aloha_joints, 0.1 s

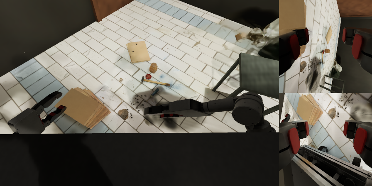R joints 102 -87 62 111 34 -87 -143, 427 -94 376, 21 61 -76, 8 -79 -61, 106. L joints -54 -35 127 -78 -46 -49 -86, 548 532 306, 87 -32 -37, 34 -17 93, 106. Torso joints 197. Base. Camera 136 -2 1111, 51 0 -86, -1 -100 0
[-0.950, -0.609, 2.217, -1.357, -0.805, -0.855, -1.497, 1.00, 1.780, -1.523, 1.080, 1.935, 0.588, -1.510, -2.493, 1.00, 0.197, 0.000, 0.000, 0.000]

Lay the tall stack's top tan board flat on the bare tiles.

[-0.950, -0.609, 2.217, -1.357, -0.805, -0.855, -1.497, 1.00, 1.780, -1.523, 1.080, 1.935, 0.588, -1.510, -2.493, 1.00, 0.197, -0.001, 0.010, -0.014]
